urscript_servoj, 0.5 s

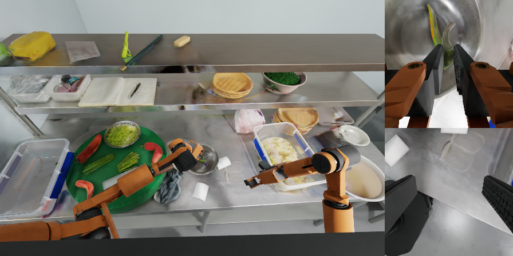R joints 114 -76 -93 -114 27 114 -12, 387 -269 178, 34 18 -92, 46 -89 0, 72. L joints -111 -110 145 -66 5 64 -110, 556 -73 84, 41 -33 -85, 65 -55 53, 12. Torso joints 54. Base. Camera 58 1 853, 66 -4 -75, -3 -100 2
servoj([1.9855, -1.3290, -1.6217, -1.9968, 0.4676, 1.9980, -0.2033]) # right
rq_move(1) # right
servoj([-1.9349, -1.9210, 2.5324, -1.1561, 0.0850, 1.1200, -1.9138]) # left
rq_move(214) # left
set_torso([0.054])
set_base([0.000, 0.000, 0.0000])

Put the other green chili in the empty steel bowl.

servoj([-1.9656, -1.9362, 2.5699, -0.9340, 0.0791, 0.9346, -1.9612]) # left
rq_move(219) # left
